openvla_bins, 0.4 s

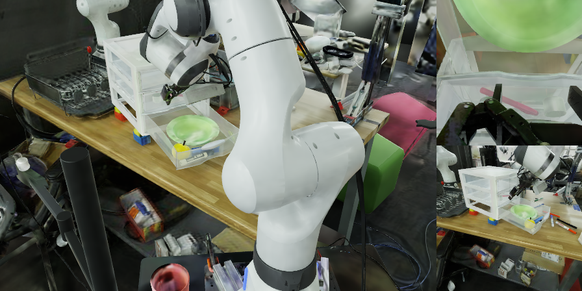R -135 -158 1397, -30 44 85, -84 29 -45, 76. Camera 793, 0 -84 -54

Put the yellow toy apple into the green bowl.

140 148 92 108 158 147 200
